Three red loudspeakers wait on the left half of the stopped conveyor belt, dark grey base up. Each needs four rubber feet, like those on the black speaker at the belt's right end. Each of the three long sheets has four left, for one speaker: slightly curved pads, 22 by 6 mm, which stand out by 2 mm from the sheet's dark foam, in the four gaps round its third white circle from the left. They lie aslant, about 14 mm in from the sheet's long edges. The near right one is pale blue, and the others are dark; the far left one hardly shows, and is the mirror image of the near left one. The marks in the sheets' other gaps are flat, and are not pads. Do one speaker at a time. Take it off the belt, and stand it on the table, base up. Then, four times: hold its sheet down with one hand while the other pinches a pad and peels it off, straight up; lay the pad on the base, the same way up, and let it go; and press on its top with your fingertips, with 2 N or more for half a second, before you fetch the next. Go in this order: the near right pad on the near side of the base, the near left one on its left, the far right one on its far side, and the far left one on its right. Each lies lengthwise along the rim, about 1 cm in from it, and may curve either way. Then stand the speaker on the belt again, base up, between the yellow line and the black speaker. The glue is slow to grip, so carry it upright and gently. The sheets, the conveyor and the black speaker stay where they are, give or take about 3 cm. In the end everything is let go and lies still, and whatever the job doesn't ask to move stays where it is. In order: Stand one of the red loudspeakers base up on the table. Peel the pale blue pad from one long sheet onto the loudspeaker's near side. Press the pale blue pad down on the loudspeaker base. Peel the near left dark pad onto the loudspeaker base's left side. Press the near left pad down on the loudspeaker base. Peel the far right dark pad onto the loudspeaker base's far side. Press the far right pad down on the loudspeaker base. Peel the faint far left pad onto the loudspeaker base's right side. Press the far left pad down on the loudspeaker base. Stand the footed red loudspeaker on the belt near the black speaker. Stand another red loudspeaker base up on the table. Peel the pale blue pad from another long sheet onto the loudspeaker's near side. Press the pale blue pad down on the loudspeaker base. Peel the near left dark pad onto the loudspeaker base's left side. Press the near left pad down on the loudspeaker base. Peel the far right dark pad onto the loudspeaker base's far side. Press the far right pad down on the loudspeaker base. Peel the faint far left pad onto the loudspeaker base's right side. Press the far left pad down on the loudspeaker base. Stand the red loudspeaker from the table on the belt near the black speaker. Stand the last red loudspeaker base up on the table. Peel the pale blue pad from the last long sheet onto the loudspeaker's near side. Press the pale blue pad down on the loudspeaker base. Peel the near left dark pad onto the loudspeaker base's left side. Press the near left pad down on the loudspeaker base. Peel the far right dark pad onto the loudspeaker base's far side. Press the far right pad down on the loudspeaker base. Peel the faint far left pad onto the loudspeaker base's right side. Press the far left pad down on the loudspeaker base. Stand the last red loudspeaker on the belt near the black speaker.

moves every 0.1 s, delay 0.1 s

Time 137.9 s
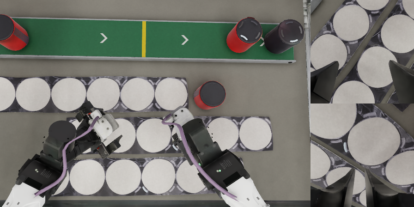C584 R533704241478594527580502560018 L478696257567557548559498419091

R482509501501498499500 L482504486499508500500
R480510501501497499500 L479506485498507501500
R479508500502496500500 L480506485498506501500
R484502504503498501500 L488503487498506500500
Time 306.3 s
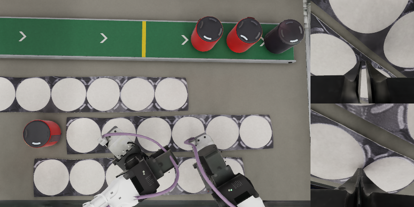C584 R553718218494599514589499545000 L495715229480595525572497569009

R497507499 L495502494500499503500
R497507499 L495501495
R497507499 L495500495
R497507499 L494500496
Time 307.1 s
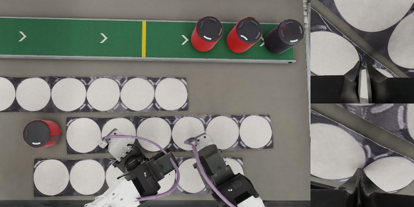C584 R553718218494599514589499545000 L494716227479595524571498570009

R497507499 L498498502
R497507499 L499499502
R497508499 L500499502
R497507499 L501499501
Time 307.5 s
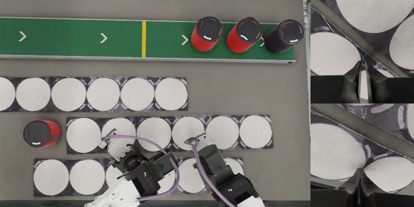C584 R553718218494599514589499545000 L494715227478594524571499570009

R497507499 L501499501
R497507499
R497508499
R497507499
R497507499
R497507499
R497508499 L502502500500500499509
R497507499 L504504500501500499509
R497507499 L504504501501500499507
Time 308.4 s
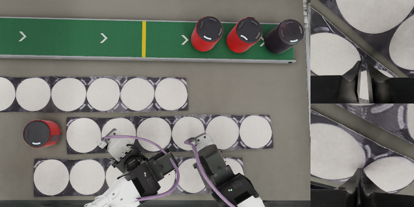C584 R553718218494599514589499545000 L493715228477594524571499570014

R497508499 L503507500
R497507499 L503509501
R497507499 L502511500
R497507499 L502511500
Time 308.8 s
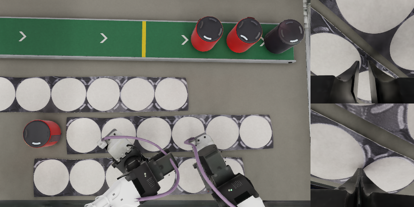C584 R553718218494599514589499545000 L493716227477594524571499570017

R497508499 L502510500
R497508499 L503508501
R497507499 L504506501
R497507499 L503505501
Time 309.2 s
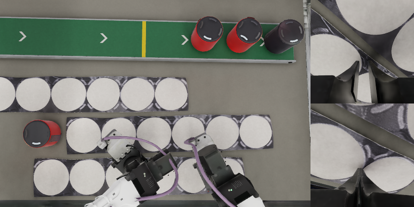C584 R553718218494599514589499545000 L493717227478594525571499570017

R497507499 L503505501
R497507499 L502505501
R497508499 L502505501
R497507499 L501505500
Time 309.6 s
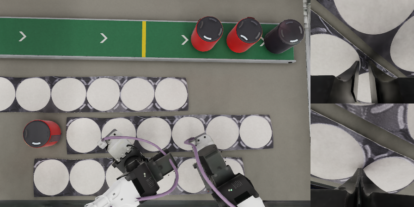C584 R553718218494599514589499545000 L494718227478594525571498570017

R497507499 L501503500
R497508499
R497507499
R497507499
R497507499 L500502500499500500483
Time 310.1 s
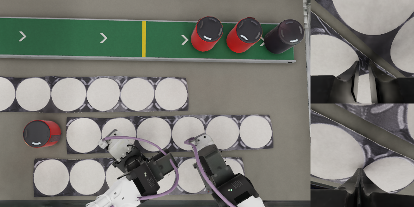C584 R553718218494599514589499545000 L494718227478594525571498570017

R497507499 L500503500499500500483
R497507499 L499503499499500501490
R497508499 L500503500
R497508499 L500502500
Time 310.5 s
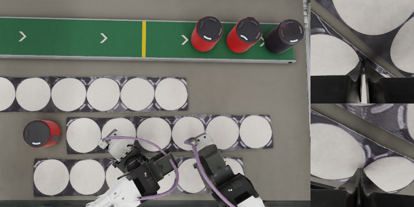C584 R553718218494599514589499545000 L494718227478594525571498570005

R497507499 L500502500
R497507499 L503493501501500497496
R497508499 L505484503502500495496
R497508499 L507475504504500492496
R497507499 L509466506505500490496
R497507499 L506457507505498490496
R497507499 L503452507505496491496
R497508499 L487450511503492494496
R497507499 L472449514501488497496
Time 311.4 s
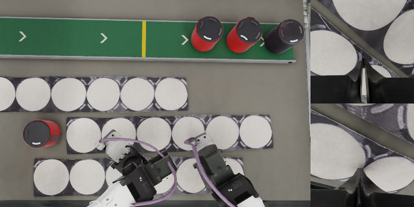C584 R553718218494599514589499545000 L495712228483594528570491571005

R497508499 L459453516500486499496
R497508499 L454456517500486499496
R497508499 L455461514500487499496
R497508499 L456465512499488500496
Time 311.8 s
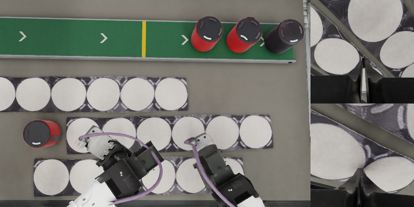C584 R553718218494599514589499545000 L485702234480594526560490579005

R497507499 L454469512499488500496
R497507499 L453471511498488501496
R497507499 L453471511499489500496
R497508499 L453471510499490500496
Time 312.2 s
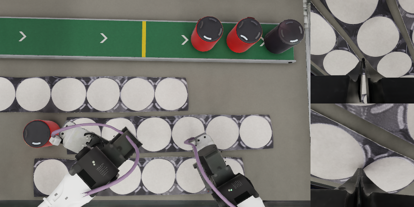C584 R553718218494599514589499545000 L473696239476594523548492587005

R497507499 L454472510499491500496
R497507499 L454473510498491500496
R497508499 L454474510498491500496
R497507499 L456473511499492499496
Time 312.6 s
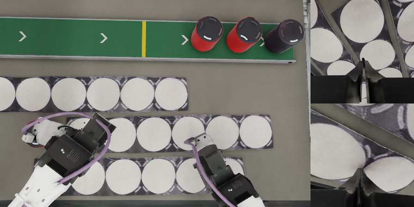C584 R553718218494599514589499545000 L459693244471594517536494593005

R497507499 L455473510500492499496
R497508499 L455473510500492499496
R497507499 L456474510500492499496
R497507499 L456476511500492499496
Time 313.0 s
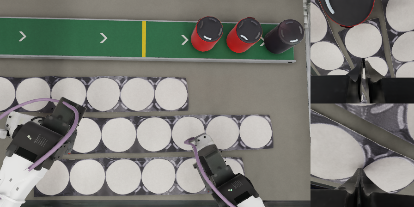C584 R553718218494599514589499545000 L445689248469594512523495597005

R497507499 L456479510499492499496
R497508499 L458482509499493499496
R497508499 L471486505498496499496
R497508499 L476492503497497500496
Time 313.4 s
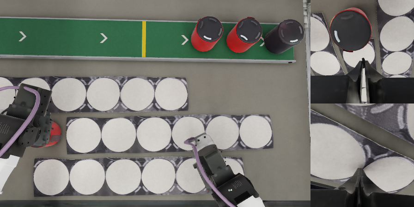C584 R553718218494599514589499545000 L432685253468594509511495599005

R497507499 L480495503497496500496
R497507499 L478496504498495499496
R497507499 L478494504499494499496
R497508499 L484492502500496499496
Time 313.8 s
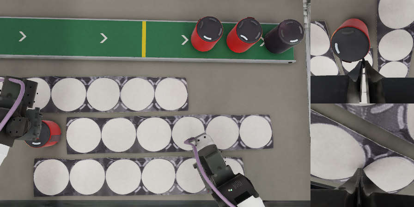C584 R553718218494599514589499545000 L425687255467594504505498600005

R497507499 L490494502
R497507499 L494497501500499499496
R497507499 L494500501500498499496
R497507499 L494502501
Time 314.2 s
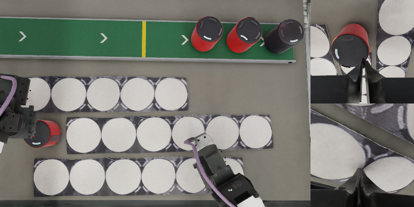C584 R553718218494599514589499545000 L423687255466594502501498600005

R497508499 L494503501500497499496
R497507499 L494504500500496499496
R497507499 L495503499500497499496
R497507499 L495501499501497499496
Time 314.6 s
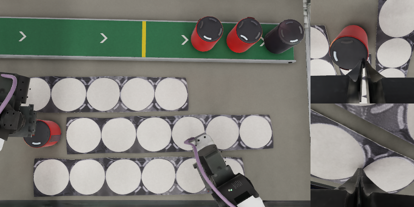C584 R553718218494599514589499545000 L422689256466594501500499600005

R497508499 L496498499
R497507499 L496497500
R497507499 L496497499
R497508499 L496497499
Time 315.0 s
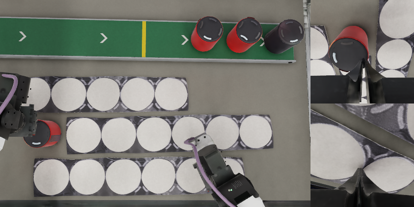C584 R553718218494599514589499545000 L422690256466594501499499600005

R497507499 L497496499
R497508499 L499496499
R497508499 L501496500
R497508499 L502496500
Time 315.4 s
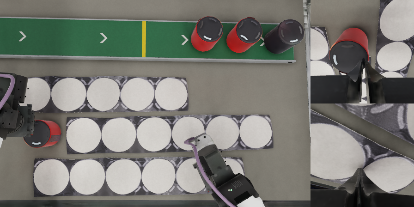C584 R553718218494599514589499545000 L420690256466594500498499600005

R497507499 L502496500
R497508499 L502497500
R497508499 L501498500
R497507499
R497508499
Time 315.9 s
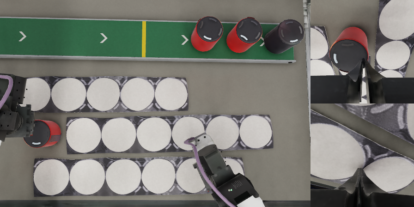C584 R553718218494599514589499545000 L421689256467594501498498600005

R497507499
R497507499
R497508499 L500503501
R497508499 L501506502
R497507499 L501507502
R497507499 L500510501
R497507499 L500511500
R497507499 L500511500
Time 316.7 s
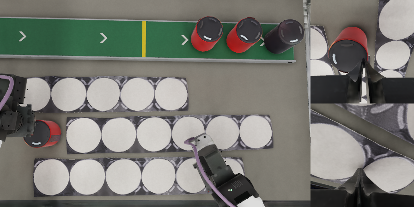C584 R553718218494599514589499545000 L421690256467594501498498600005

R497508499 L500509500
R497507499 L500507501
R497507499 L500506500
R497507499 L500504501
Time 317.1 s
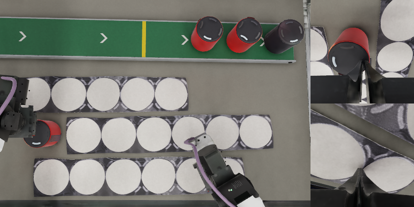C584 R553718218494599514589499545000 L421693255467594501498498600005

R497507499 L500503500
R497507499 L500502501
R497507499
R497507499
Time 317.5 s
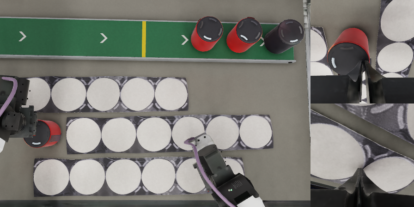C584 R553718218494599514589499545000 L421693255467594501498498600005

R497508499
R497508499
R497508499
R497507499
R497507499 L500500500499500500514
R497507499 L500500499499500500511
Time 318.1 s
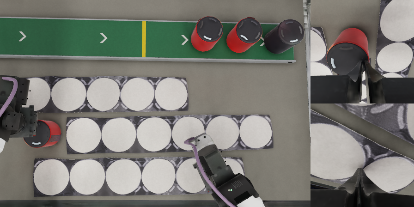C584 R553718218494599514589499545000 L421693256467594501498498600005

R497508499 L500500499499500500509
R497508499
R497508499
R497507499
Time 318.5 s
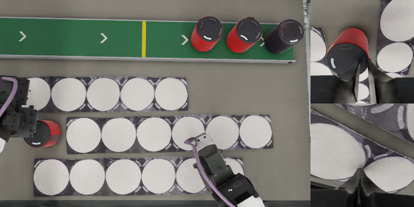C584 R553718218494599514589499545000 L421693256467594501498498600015

R497507499 L500494500502500500500
R497507499 L500488500504500500500
R497507499 L500487501505500500500
R497507499 L500487502505500500500
R497507499 L500491504
R497507499 L500496507501500500500
R497507499 L500498507
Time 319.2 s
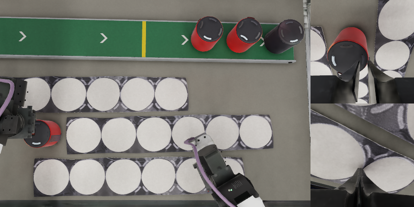C584 R553718218494599514589499545000 L421691256467594504497495600015

R497508499 L500498507
R497507499 L500500504
R497507499 L500500503
R497508499 L500500503
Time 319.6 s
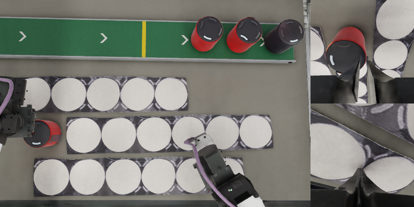C584 R553718218494599514589499545000 L421691257467594505497494600015

R497507499 L500500503
R497507499
R497507499
R497508499
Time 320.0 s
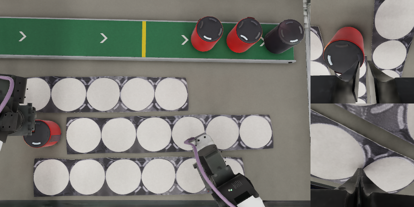C584 R553718218494599514589499545000 L421691258467594505497494600015

R497508499
R497507499 L500503500499500500494
R497507499 L500506500498500500494
R497507499 L500509500497500500500
R497507499 L500508500
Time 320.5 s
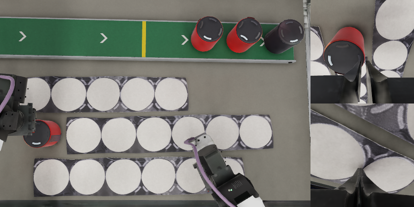C584 R553718218494599514589499545000 L421691258467594503498496600009

R497508499 L500508500497500500500
R497507499 L500508499497500500500
R497507499 L500508499497500500500
R497507499 L500506499
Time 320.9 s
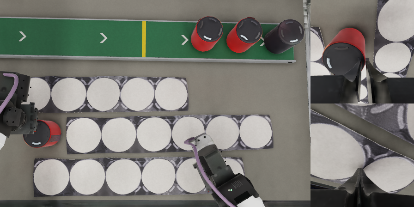C584 R553718218494599514589499545000 L421694257467594501498498600009

R497508499 L500505499
R497507499 L500505499
R497507499 L500505499
R497507499 L500505499
R497507499 L500505499
R497507499 L500505499
R497508499 L500505499
R497508499 L500505499
R497507499 L500505499
R497507499 L500505499
R497507499 L500505499
R497507499 L500505499
R497507499 L500505499
R497508499 L500492500503500500500
R497507499 L499479500508500499500
R497507499 L499470499512500499500
R497507499 L499462499515500499500
R497508499 L506462495512504499500
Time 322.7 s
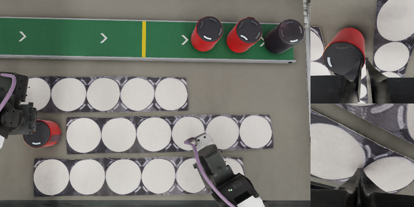C584 R553718218494599514589499545000 L421691258467594504497495600009

R497507499 L512469491507507500500
R497507499 L524484483502511500500
R497507499 L534491477500515500500
R497507499 L533493477501515500500
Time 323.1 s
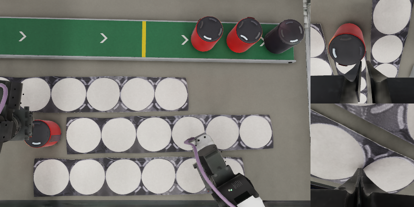C584 R553718218494599514589499545000 L424685256468594511501489599009

R497507499 L533499472500516500500
R497507499 L532505472500515501500
R497507499 L535509471499517501500
R497508499 L537511473500517501500
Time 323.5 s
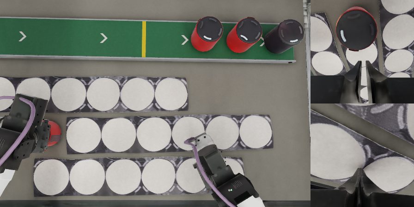C584 R553718218494599514589499545000 L434686248470594513516492598009

R497507499 L535512476502516500500
R497507499 L534513478503515499500
R497507499 L534515480504515499500
R497507499 L535516482504515499500
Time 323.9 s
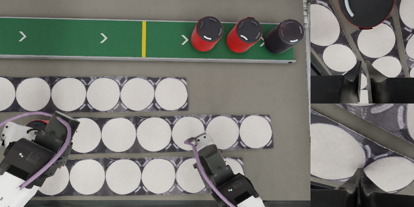C584 R553718218494599514589499545000 L445692239471595513534497594009

R497507499 L535517483504514499500
R497508499 L534520483504514499500
R497507499 L532524484504514499500
R497507499 L530527485503514499500
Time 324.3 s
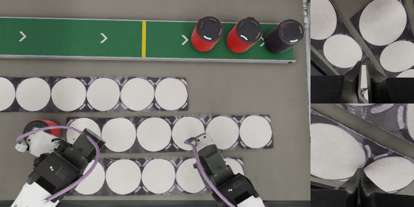C584 R553718218494599514589499545000 L455698232473595517550498587009

R497508499 L521519492503510499500
R497508499 L518519496503510499500
R497507499 L514518498503510499500
R497507499 L513521496502512500500
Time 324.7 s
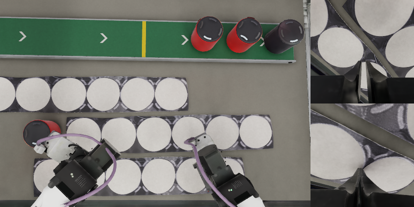C584 R553718218494599514589499545000 L461704228475595520558499581009

R497507499 L512520495502513500500
R497508499 L510513498502511500500
R497507499 L508511500503509499500
R497507499 L506509501503507499500
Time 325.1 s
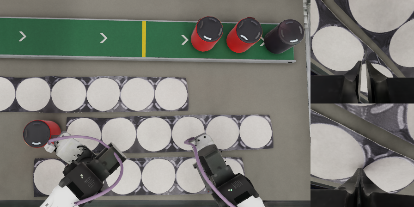C584 R553718218494599514589499545000 L464710227476595521565500576009

R497507499 L504511500502507500500
R497508499 L503511499502507500500
R497508499 L503511499502507500500
R497507499 L503511499502507500500
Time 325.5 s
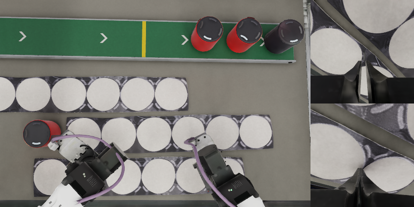C584 R553718218494599514589499545000 L464713227477595522567500574009

R497507499 L503507500502506500500
R497507499 L504505500502505500500
R497507499 L503502499502504500500
R497507499 L502501499502504500500
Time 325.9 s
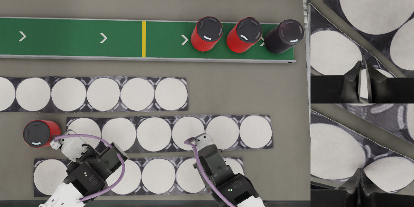C584 R553718218494599514589499545000 L464715227477595522569500573009

R497507499 L502501498502504500500
R497507499 L502501498502504500500
R497507499 L501501499502503500500
R497507499
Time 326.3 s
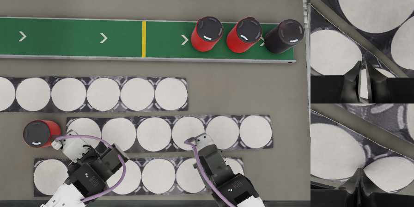C584 R553718218494599514589499545000 L465715226478595523570500571009

R497507499 L500498503
R497507499 L500497503
R497507499 L499497502
R497507499 L499497501
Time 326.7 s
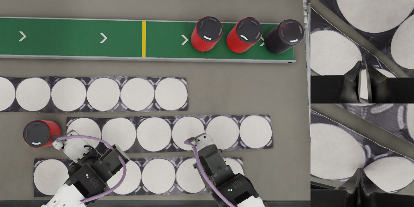C584 R553718218494599514589499545000 L465716227478595524571499570009

R497507499 L500498500
R497507499 L500499500
R497507499
R497508499
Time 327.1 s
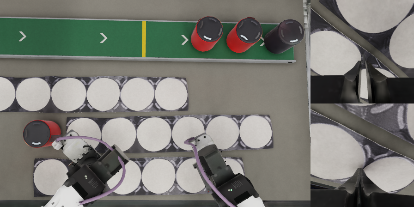C584 R553718218494599514589499545000 L465715227478594525571498570009

R497508499 L501503500500500500509
R497507499 L502506501500500500509
R497507499 L502506501500500500507
R497507499 L502508501
R497508499 L501510500
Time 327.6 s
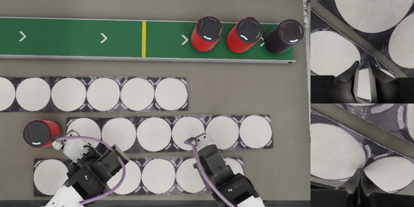C584 R553718218494599514589499545000 L466715227479594526571497570017

R497507499 L499512499
R497507499 L498513498
R497508499 L499511498
R497507499 L500508499
